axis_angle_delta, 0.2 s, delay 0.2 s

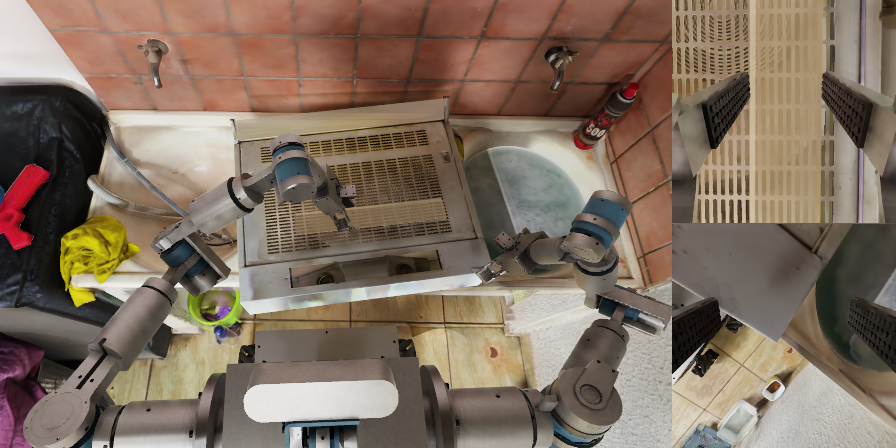R 341 -400 172, 28 4 -96, 62 -77 15, 92. L 452 -73 184, 4 -35 -93, -100 -9 -1, 57. Camera 33 -8 1133, 39 -3 -92, -4 -100 1

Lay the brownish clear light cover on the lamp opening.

right position: -0.1 -0.4 0.0; rotation: -0.70 0.03 -0.71 0.1
left position: -8.7 0.7 -1.2; rotation: 0.32 -0.33 0.89 0.4; gripper: 1.7
